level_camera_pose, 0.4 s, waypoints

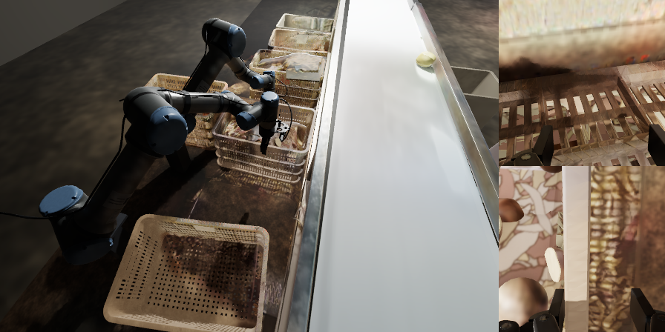R 81 864 783, 0 100 1, -28 1 -96, 51. L 140 1022 1165, 6 88 -48, 94 -22 -27, 70. Camera 1122, 0 79 61, 100 0 0
R520716446500600501472501404051 L535755541506588452594478473070

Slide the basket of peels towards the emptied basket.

R520716444500600501471500404050 L535756540506587452594478473070
